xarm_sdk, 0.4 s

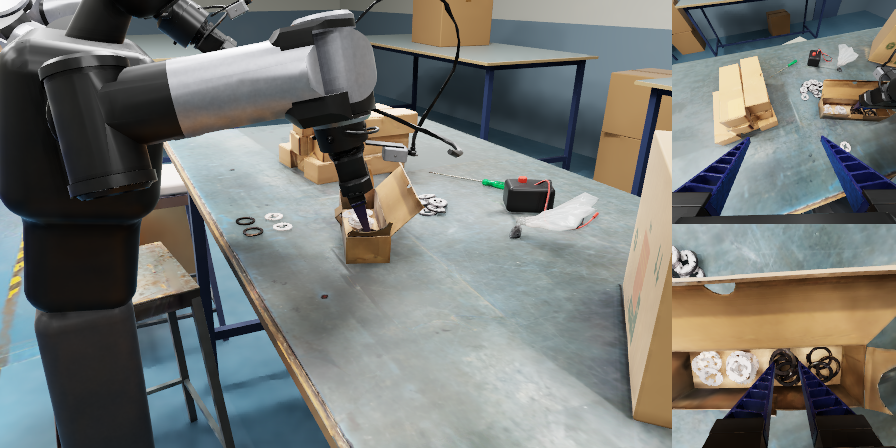R 431 -36 34, 32 -9 -94, -35 -93 -3, 36. L 340 323 258, 78 -21 -59, -26 -97 -1, 103. Camera -2 -926 439, 36 86 -38, 92 -39 -1
right.set_servo_cartesian([431.5, -35.6, 33.9, -178.3, -19.7, -21.3])
right.set_gripper_position(293)
left.set_servo_cartesian([340.3, 322.8, 258.4, -179.2, -53.8, -15.8])
left.set_gripper_position(850)

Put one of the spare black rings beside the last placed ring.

right.set_servo_cartesian([434.7, -29.8, 40.5, -181.6, -19.9, -20.2])
right.set_gripper_position(376)
